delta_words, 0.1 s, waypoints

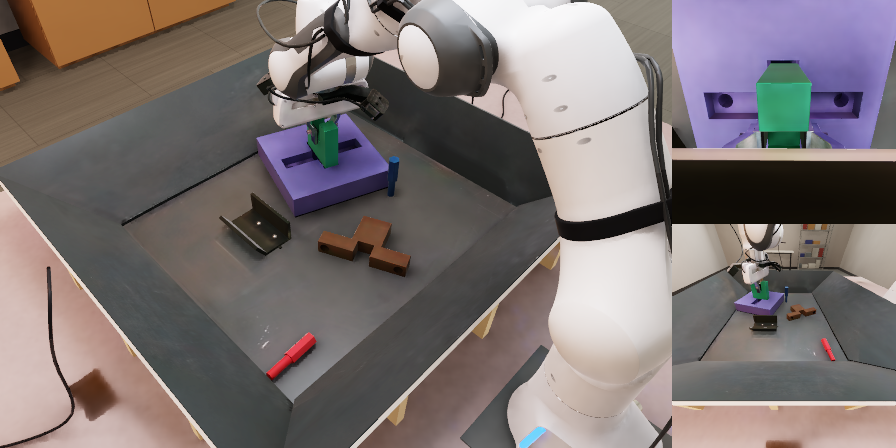R -28 703 944, 0 100 0, 91 0 42, 30. Camera 803, 0 72 70, 100 0 0

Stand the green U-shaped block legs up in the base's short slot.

R left 1 down 11 away 1 ccw 1 close 30
